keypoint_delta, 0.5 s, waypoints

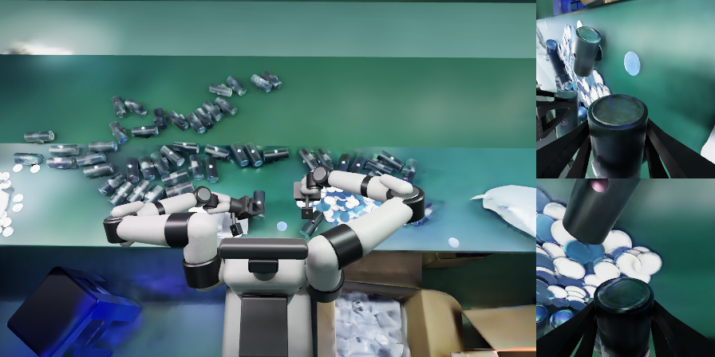R 155 1131 502, 15 98 14, -99 14 7, 45. L -45 1132 435, 79 61 -1, -61 79 2, 45. Camera 1233, 0 89 46, 100 0 0

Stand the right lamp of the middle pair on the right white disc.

R607494380388517515422462547 L547507475510489498496504500
